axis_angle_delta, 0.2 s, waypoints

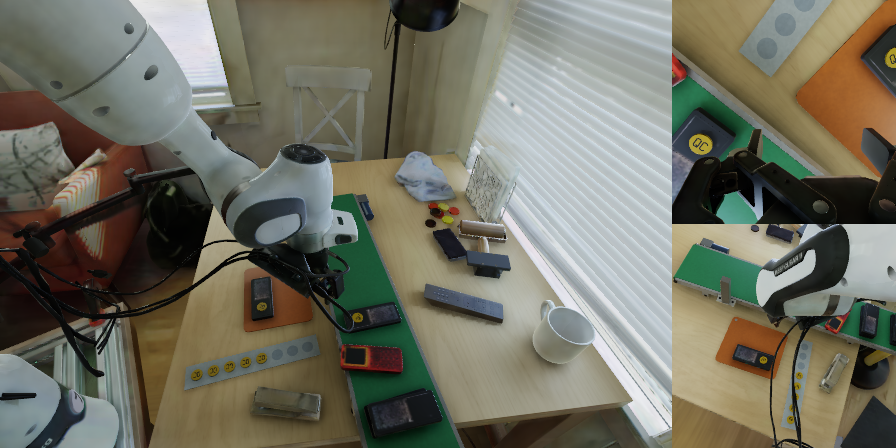R 473 37 86, -3 1 -100, -39 92 2, 88. Camera 303 -359 679, 38 63 -68, 85 -53 -2

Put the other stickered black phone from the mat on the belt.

position: -2.4 3.3 0.2; rotation: -0.02 -0.13 0.99 13.7; gripper: 8.9
